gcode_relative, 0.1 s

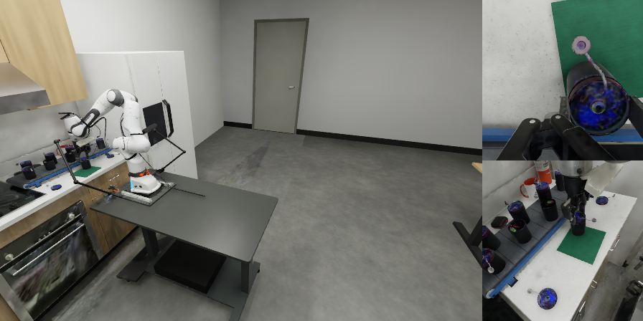R 512 36 268, 1 0 -100, -1 100 0, 60. Camera -1264 1089 1081, 33 -83 -45, -93 -37 0

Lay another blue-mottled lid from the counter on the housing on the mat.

G91 G1 X-1.9 Y0.1 Z-1.2 A-0.3 B-0.4 C0.0 S77.4
